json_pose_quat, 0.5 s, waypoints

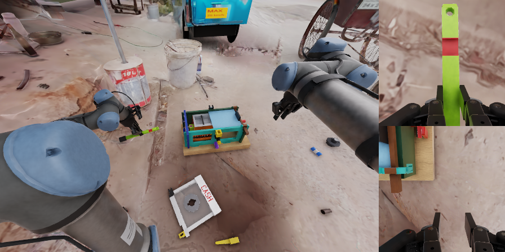R 571 -390 293, 1 0 -100, 18 -98 0, 32. L 589 355 114, 11 -23 -97, -89 -45 0, 20. Camera 94 4 750, 66 6 -75, 6 -100 -3
{"right": {"position": [0.571, -0.390, 0.293], "rotation": [0.001, -0.996, -0.089, -0.007], "gripper": 0.032}, "left": {"position": [0.589, 0.355, 0.114], "rotation": [0.068, 0.844, -0.521, 0.109], "gripper": 0.020}}

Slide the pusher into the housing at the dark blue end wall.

{"left": {"position": [0.612, 0.203, 0.125], "rotation": [0.084, 0.759, -0.638, 0.102], "gripper": 0.000}}
